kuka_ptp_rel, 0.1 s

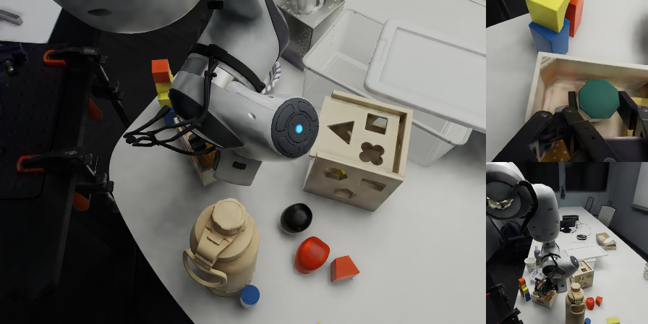R joints -35 52 21 -123 12 142 29, 400 14 35, -32 52 -79, 86 52 -1, 46. Camera 432 -387 663, 4 45 -89, 100 -7 1

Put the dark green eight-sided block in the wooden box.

GRIP(47.1)
